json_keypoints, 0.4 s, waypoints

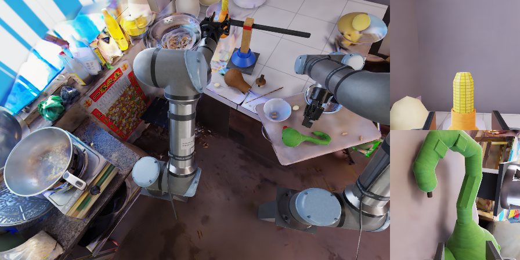R 377 -329 85, -80 19 -57, -58 -4 81, 46. L 764 142 333, 98 -15 10, -15 -99 -4, 60. Camera -108 3 973, 38 19 -91, 21 -97 -11
{"right": {"points": [473.6, -351.3, 153.6, 396.9, -327.5, 58.5, 358.1, -330.1, 112.3]}, "left": {"points": [646.2, 160.5, 320.4, 758.1, 102.4, 331.2, 770.2, 181.7, 334.1]}}

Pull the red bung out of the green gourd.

{"right": {"points": [425.5, -365.6, 123.4, 350.1, -347.1, 26.0, 310.5, -347.3, 79.3]}, "left": {"points": [646.1, 160.5, 320.7, 758.0, 102.6, 331.5, 770.1, 181.6, 334.3]}}
